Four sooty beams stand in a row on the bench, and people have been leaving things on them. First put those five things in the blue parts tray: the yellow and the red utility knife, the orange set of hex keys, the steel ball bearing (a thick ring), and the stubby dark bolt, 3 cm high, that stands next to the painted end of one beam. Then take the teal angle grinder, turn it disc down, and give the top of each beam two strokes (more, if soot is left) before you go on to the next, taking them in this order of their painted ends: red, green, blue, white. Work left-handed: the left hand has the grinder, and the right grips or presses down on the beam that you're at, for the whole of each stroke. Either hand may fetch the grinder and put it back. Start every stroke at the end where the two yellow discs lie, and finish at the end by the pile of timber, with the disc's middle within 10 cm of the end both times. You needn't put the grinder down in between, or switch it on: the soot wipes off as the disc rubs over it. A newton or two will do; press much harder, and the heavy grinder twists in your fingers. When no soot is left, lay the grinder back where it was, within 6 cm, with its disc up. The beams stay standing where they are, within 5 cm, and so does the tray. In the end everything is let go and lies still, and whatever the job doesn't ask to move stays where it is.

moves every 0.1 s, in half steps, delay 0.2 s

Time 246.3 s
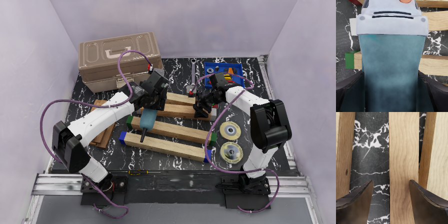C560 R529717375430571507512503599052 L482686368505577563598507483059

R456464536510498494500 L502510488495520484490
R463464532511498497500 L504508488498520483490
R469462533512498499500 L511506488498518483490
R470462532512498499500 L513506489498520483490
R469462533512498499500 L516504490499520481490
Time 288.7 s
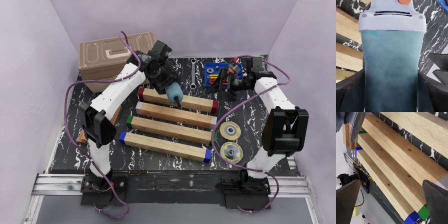C560 R548690383425558532563577506091 L505677383530587540577453544059

R486476527449540511500 L550480474446488449490
R484476526449540511500 L549476471444488448490
R485476528449540511500 L550472470442490447490
R485476528449540511500 L553468469443490445490
R485478528447540511500 L555466468442492442490
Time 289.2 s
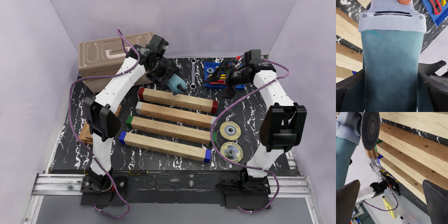C560 R545684387428562531555578472091 L506677390536587533561451562059

R485478528447540511500 L556464466441492440490
R485478528447540511500 L555460464441494440490
R486478527447540511500 L557458465440494437490
R486480527447540511500 L558452463440494437490
R486480527447540511500 L558448463441496435490
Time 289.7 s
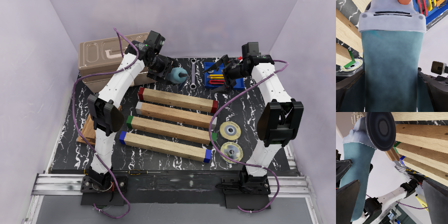C560 R542678392430565529540570441091 L508676396544585528542453578059

R480480526447540511500 L560442464442496434490
R475480525445540510500 L560438464441498431490
R471480525445540510500 L557442469447496434490
R474484525448540509500 L556446475451498438490
R482494518459532505500 L554446470460504443490
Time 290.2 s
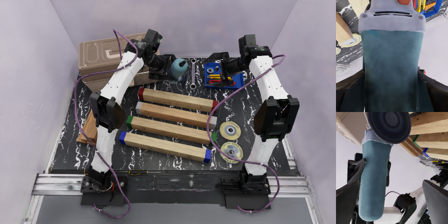C560 R538672397431568526521553418091 L509676401550583524521461590059

R487498516464528504500 L552450471465506446490
R490500515469524504500 L551452468468510449490
R489500517471522503500 L550452465470512450490
R491504513477516501500 L551454463473514452490
R490506511480514499500 L549456463475516453490
